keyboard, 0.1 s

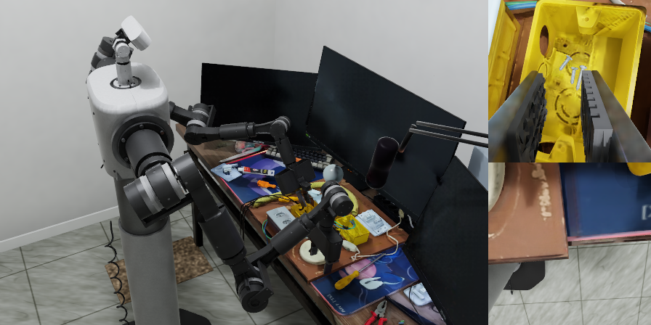R 242 1210 1217, -2 100 -1, 39 0 -92, 80. L 221 1203 1506, 37 87 -33, -78 9 -62, 17. Camera 1307, 0 56 83, 100 0 0

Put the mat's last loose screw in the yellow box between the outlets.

L> a2 r1 w23 i1 q1 x1
